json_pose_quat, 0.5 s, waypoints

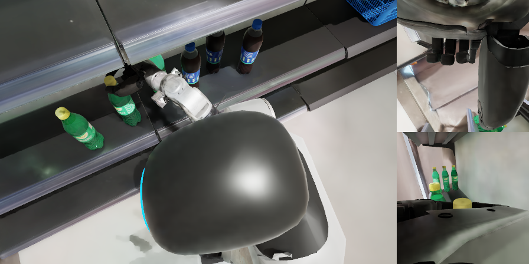R 303 -388 229, 100 1 -7, 1 -100 -6, 28, tips -43 81 193, -45 124 200, -40 77 130, -64 82 125, -80 90 121. L 310 195 156, 84 -52 -15, 54 81 24, 104, tips 6 43 197, 11 170 209, 21 89 128, 40 92 130, 61 100 128. Camera 114 28 785, -6 -38 -92, -99 14 0
{"right": {"position": [0.303, -0.388, 0.229], "rotation": [0.023, -0.730, 0.018, -0.683], "gripper": 0.028, "thumb": [-0.043, 0.081, 0.193], "index": [-0.045, 0.124, 0.200], "middle": [-0.040, 0.077, 0.130], "ring": [-0.064, 0.082, 0.125], "little": [-0.080, 0.090, 0.121]}, "left": {"position": [0.310, 0.195, 0.156], "rotation": [0.644, 0.294, 0.699, -0.099], "gripper": 0.104, "thumb": [0.006, 0.043, 0.197], "index": [0.011, 0.170, 0.209], "middle": [0.021, 0.089, 0.128], "ring": [0.040, 0.092, 0.130], "little": [0.061, 0.100, 0.128]}}

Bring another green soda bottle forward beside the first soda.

{"right": {"position": [0.319, -0.376, 0.249], "rotation": [0.148, -0.697, -0.134, -0.688], "gripper": 0.010}}
